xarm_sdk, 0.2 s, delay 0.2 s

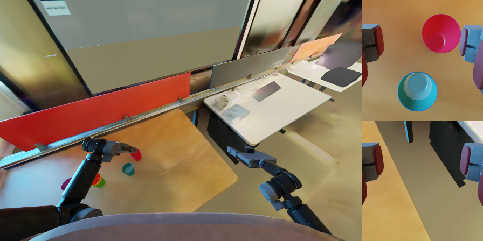R 530 -397 206, 72 2 -69, 2 -100 -1, 105. L 532 396 157, 42 4 -91, 12 -99 1, 106. Base. Camera 78 2 972, 69 0 -73, 0 -100 0
right.set_servo_cartesian([529.7, -397.5, 206.1, -179.3, -46.4, 0.4])
right.set_gripper_position(842)
left.set_servo_cartesian([531.6, 396.2, 157.2, 179.3, -24.9, 7.5])
left.set_gripper_position(850)
base.move(0.0, 0.0, 0.0)

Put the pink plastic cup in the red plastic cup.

right.set_servo_cartesian([529.5, -397.7, 206.2, -179.4, -46.4, 0.4])
left.set_servo_cartesian([560.0, 362.6, 142.3, 180.0, -29.4, 3.9])
base.move(0.0, 0.0, -0.1)
